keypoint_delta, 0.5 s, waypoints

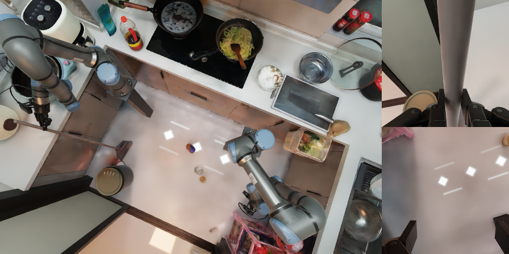R 455 1493 -327, 0 100 0, -73 0 68, 88. L -914 1113 167, -26 54 -80, -87 24 44, 21. Camera 2030, 0 99 15, 100 0 0

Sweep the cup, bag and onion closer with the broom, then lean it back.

R354606511463500474535500525 L496502501520496491484506509
